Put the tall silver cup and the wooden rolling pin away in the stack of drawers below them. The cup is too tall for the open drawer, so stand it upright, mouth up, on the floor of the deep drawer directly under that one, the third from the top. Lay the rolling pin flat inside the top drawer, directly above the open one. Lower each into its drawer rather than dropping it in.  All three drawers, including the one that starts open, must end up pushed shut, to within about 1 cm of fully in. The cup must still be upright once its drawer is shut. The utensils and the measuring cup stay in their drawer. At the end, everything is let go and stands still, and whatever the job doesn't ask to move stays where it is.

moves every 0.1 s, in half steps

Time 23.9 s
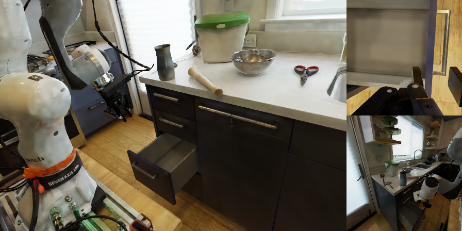C530 R432616457534594495440518422033e415463389

R525358523508498502500
R525350523510496502500
R523346521508498504500
R525330525508498506500
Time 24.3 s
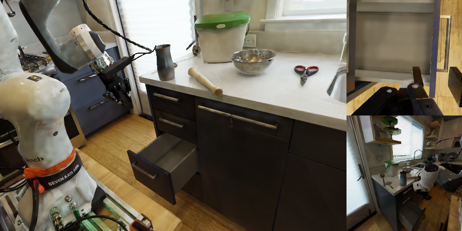C530 R435601458532594495439517422033e409458376

R519360527508498504505
R523352535510496504505
R523348541510496506500
R532334553512498510500
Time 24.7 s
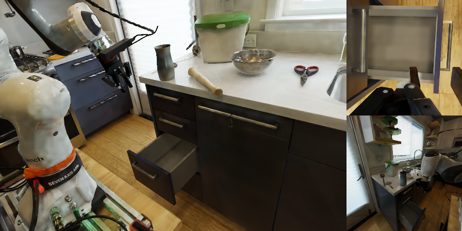C530 R440581460531595496439517423038e403456362

R522364549512496510500
R524362555512496512500
R532364565512496514500
R544352579513496516500
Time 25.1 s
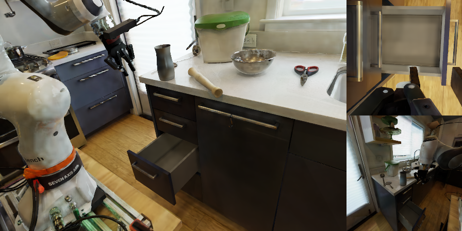C530 R445567464529596498438517423038e402456357

R534380571512496514500
R543388581514496514500
R553398594513496516500
R563412604513496518500
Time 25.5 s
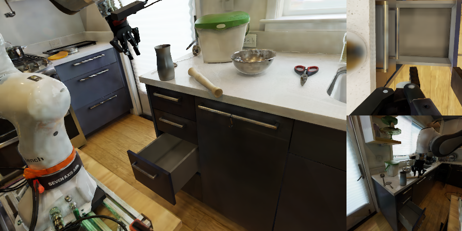C530 R454552472523597503437518425038e404456359

R569424608513496518500
R569438608513496518500
R551450590512496514500
R545464583512496512500
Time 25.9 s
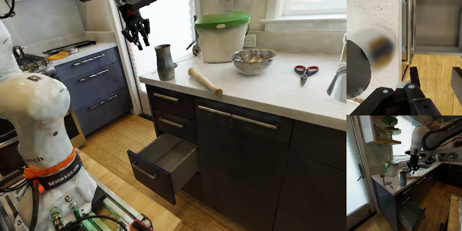C530 R463547482517598507435516425038e410457368

R540474577512494510500
R536476571512494510500
R534476569512494508500
R532474565512496506500
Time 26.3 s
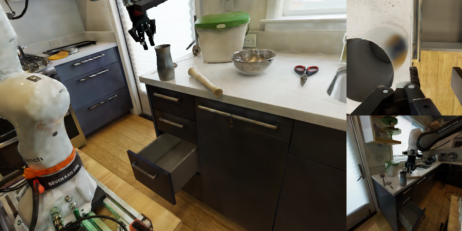C530 R467549487514599507435515425038e413458374

R526472559512496506500
R520474553512496504500
R517476547512496504500
R513478544512496502500
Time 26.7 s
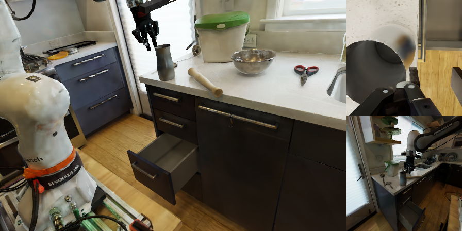C530 R469551490512599507435513426038e415459377

R513478544514494502500
R515478544514494502500
R515476542514494502500
R513472540514496502500
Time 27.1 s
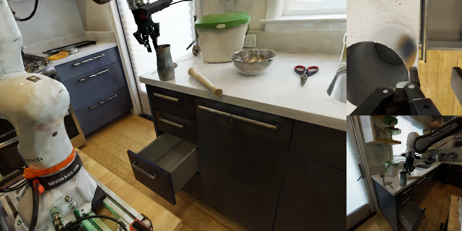C530 R470553491512599507435513425038e416459378

R511466540514496500500
R509464540514496500500
R509464538514496500500
R509464538514496500500
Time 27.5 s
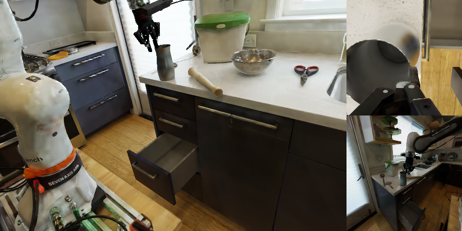C530 R470552492512599509435515425038e416459379

R507468532510496502500
R505478522506498502500
R502490512
R498500504
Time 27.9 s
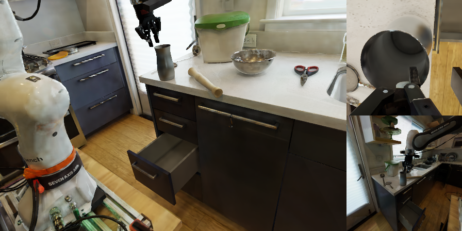C530 R472548496511598513436517425038e417460379

R496504500
R496504498
R496502498
hold
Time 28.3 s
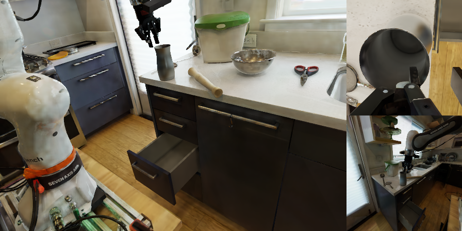C530 R471549496511599513436517425038e417460380

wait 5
R502514498
R506530500
R508548502
R512562506
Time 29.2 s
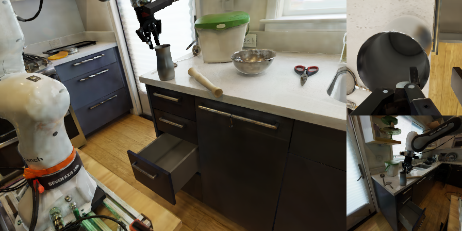C530 R472551496510599512436516425038e417460380

R512562508
R512556506
R508538504
R504522502
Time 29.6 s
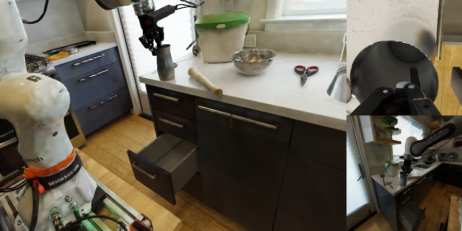C530 R473559497510599511435515425038e419462384

R502510500504498496462
R502504498504498496462
R502504496504498496465
R500506496502498498476
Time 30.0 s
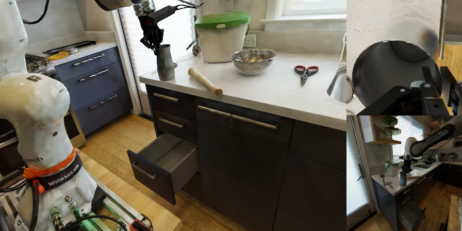C530 R473560498510599512435516425010e419462384

R500504494502498498486
R500502492500498498495
R500502492
R500502492
